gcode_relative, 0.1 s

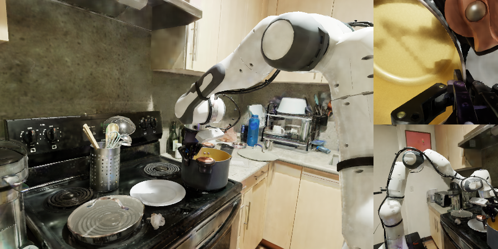R 599 -279 122, 17 -10 -98, 16 98 -7, 7. Camera 86 464 441, 57 -80 -17, -81 -59 6

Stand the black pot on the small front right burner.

G91 G1 X0.0 Y0.0 Z0.0 A0.0 B0.0 C0.0 S40.5
